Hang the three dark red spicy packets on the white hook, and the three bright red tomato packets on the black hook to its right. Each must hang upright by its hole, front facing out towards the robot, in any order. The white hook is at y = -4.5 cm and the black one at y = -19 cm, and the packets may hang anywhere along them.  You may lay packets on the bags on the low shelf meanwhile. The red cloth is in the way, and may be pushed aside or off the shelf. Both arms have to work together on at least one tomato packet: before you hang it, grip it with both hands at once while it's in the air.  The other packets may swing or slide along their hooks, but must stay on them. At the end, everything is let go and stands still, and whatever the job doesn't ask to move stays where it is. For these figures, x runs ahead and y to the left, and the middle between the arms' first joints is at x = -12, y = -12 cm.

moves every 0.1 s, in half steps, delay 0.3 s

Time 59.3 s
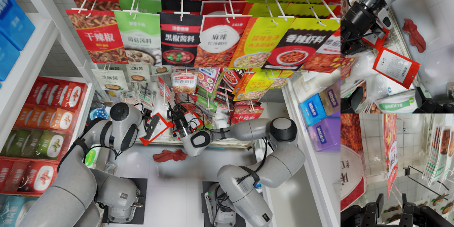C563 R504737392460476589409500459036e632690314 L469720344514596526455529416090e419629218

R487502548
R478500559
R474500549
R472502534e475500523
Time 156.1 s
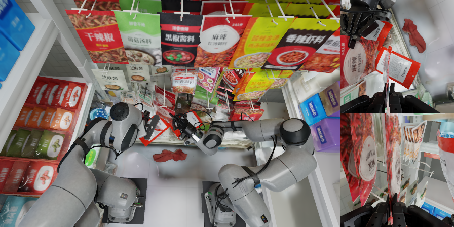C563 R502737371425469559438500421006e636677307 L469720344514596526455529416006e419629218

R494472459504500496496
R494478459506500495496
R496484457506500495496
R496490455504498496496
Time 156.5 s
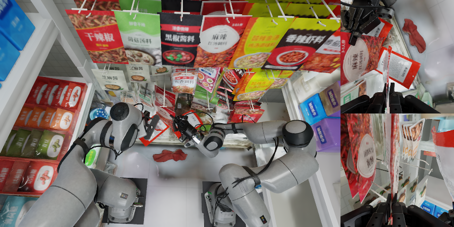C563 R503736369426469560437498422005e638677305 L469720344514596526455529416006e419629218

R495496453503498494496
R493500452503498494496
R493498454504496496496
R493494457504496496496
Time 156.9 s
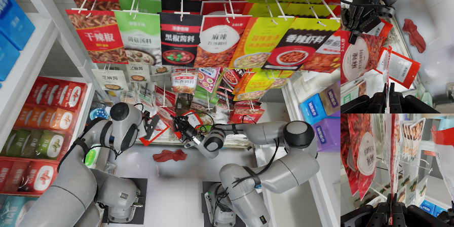C563 R503735368427468560437499423005e639677304 L469720344514596526455529416006e419629218

R492490459504496496496
R490488460506496497496
R490488460506496497496
R490488460506496497496
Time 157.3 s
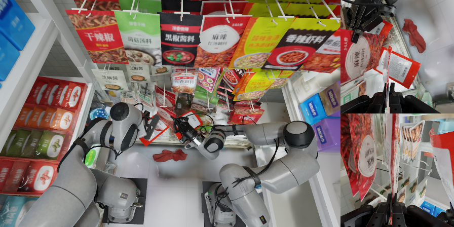C563 R504737367427469561436499423005e639677304 L469720344514596526455529416006e419629218

R493490463503496497496
R495492472
R499496484
R503498494
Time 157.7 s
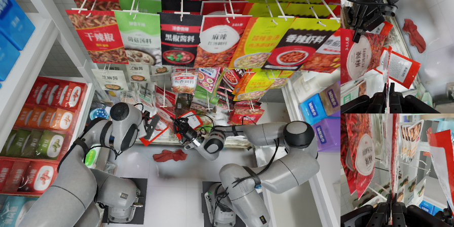C563 R503736364427469561436500423005e639677304 L469720344514596526455529415006e419629218

hold
R501500504
R501500504
hold
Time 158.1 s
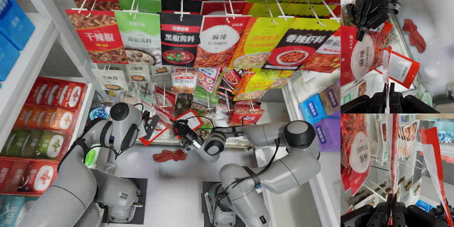C563 R502735361425470559437501422005e638675303 L469720344514596526455529415006e419629218

hold
hold
hold
hold
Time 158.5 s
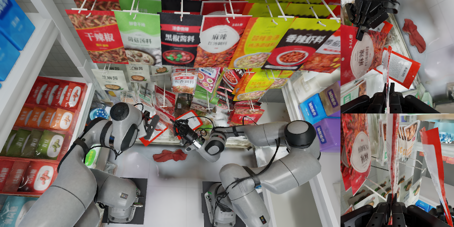C563 R503735361425470559437502422005e638674303 L469720344514596526455529415006e419629218

hold
hold
hold
hold
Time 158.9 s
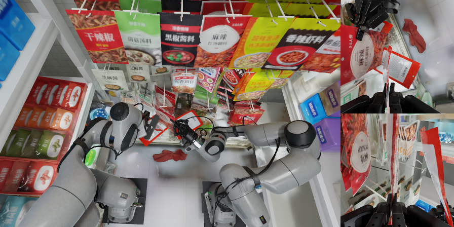C563 R503735361425470559438502422005e638674303 L469720344514596526455529415006e419629218

R497500503
hold
hold
hold
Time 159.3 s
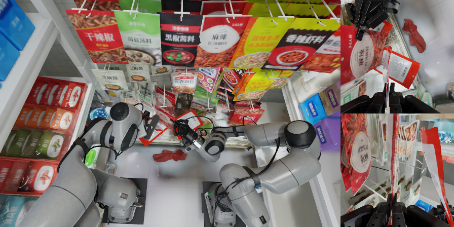C563 R503735361425470559438501422005e638674303 L469720344514596526455529415006e419629218

hold
hold
hold
hold
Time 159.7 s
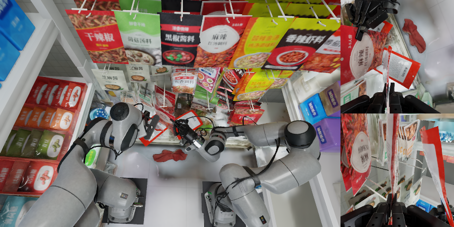C563 R503735362426469559437501422005e638674303 L469720344514596526455529415006e419629218

hold
hold
hold
hold
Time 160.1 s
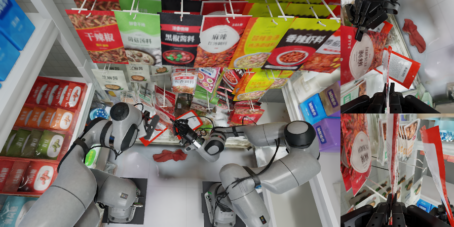C563 R503735362426469560437500422005e639675303 L469720344514596526455529415006e419629218

hold
hold
hold
hold
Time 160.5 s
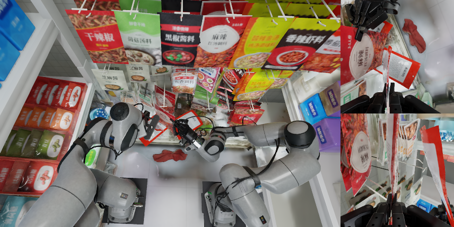C563 R503735362426469560437500422005e639675303 L469720344514596526455529415006e419629218

hold
hold
hold
hold
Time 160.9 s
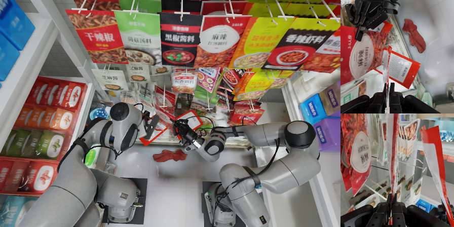C563 R503735362426469559437500422005e639675303 L469720344514596526455529415006e419629218

hold
hold
hold
hold
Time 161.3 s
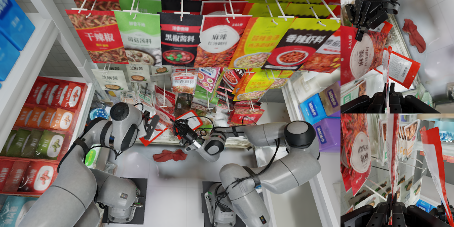C563 R503735362426469559437501422005e639675303 L469720344514596526455529415006e419629218

hold
hold
hold
hold
hold
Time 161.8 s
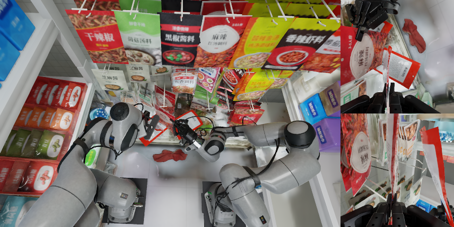C563 R503735362426469559437501422005e639675303 L469720344514596526455529415006e419629218

hold
hold
hold
hold
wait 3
